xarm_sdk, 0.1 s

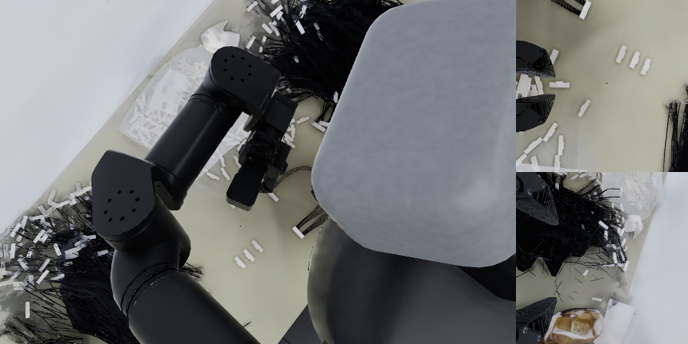R 264 -447 245, 52 20 -83, 37 -93 0, 92. L 229 21 41, -7 30 -95, 97 24 1, 20. Camera 145 116 937, 11 -13 -99, -78 -62 0
right.set_servo_cartesian([263.7, -447.0, 244.5, 179.8, -34.1, 21.7])
right.set_gripper_position(850)
left.set_servo_cartesian([228.7, 20.6, 40.9, 179.4, -17.6, 104.3])
left.set_gripper_position(188)

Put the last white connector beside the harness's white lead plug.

left.set_servo_cartesian([229.2, 21.9, 37.2, 179.2, -17.6, 104.4])
left.set_gripper_position(196)
